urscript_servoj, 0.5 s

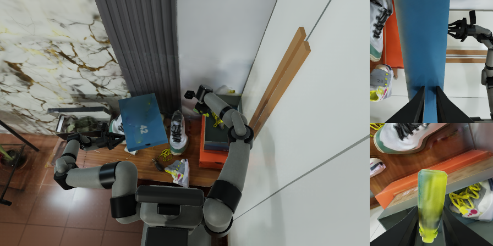R joints -83 17 -79 -61 34 53 -56, 538 -93 335, 2 7 -100, 92 -40 -1, 25. L joints -20 68 -30 -70 81 59 -86, 379 319 264, 35 -94 -1, 1 -1 100, 13. Camera -117 -41 1346, 49 3 -87, 8 -100 1
servoj([-1.4542, 0.2935, -1.3849, -1.0692, 0.5885, 0.9332, -0.9819]) # right
rq_move(183) # right
servoj([-0.3417, 1.1812, -0.5277, -1.2245, 1.4120, 1.0371, -1.5029]) # left
rq_move(219) # left

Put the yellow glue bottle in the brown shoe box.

servoj([-1.4080, 0.3304, -1.3356, -1.0173, 0.6590, 1.0424, -0.8821]) # right
rq_move(255) # right
servoj([-0.2942, 1.2445, -0.5104, -1.1626, 1.4422, 1.0108, -1.5806]) # left
rq_move(255) # left
